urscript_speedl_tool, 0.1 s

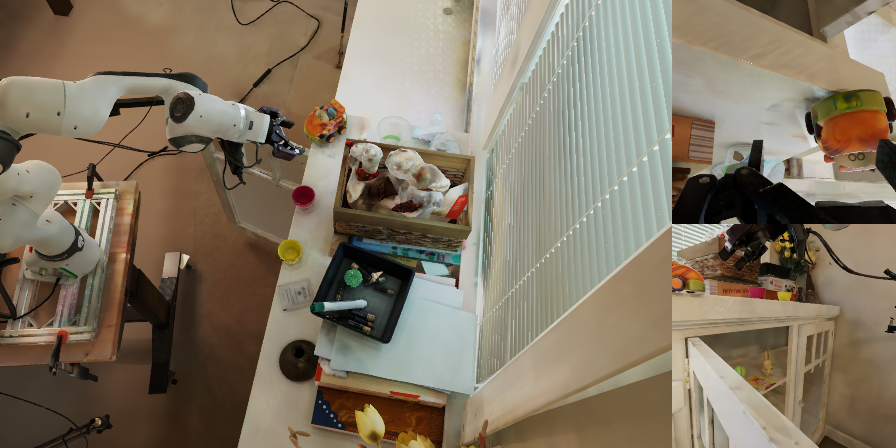R -94 1070 793, 66 70 28, -35 -5 93, 83. Camera 1150, 0 89 45, 100 -1 0

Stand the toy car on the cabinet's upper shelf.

speedl(in_tool([-0.120, 0.047, 0.066, -0.19, -0.26, -0.24]), a=5)
rq_move(14)
